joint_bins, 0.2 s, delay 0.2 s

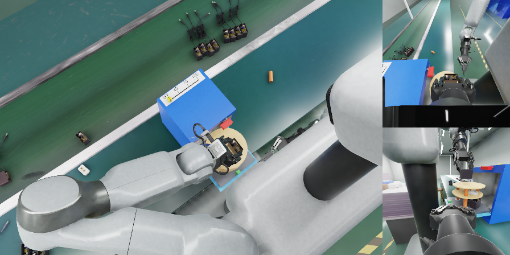R joints -102 19 -3 107 17 43 -23, 101 -86 125, 12 96 -24, 99 -13 0, 0. L joints -45 -46 110 -141 -71 21 -9, 185 -20 237, 0 -64 -77, -100 0 1, 50. Camera 89 247 1242, 22 -18 -96, -58 -81 1

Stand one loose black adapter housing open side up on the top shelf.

128 128 128 128 128 128 128 0 132 125 128 130 130 127 126 109
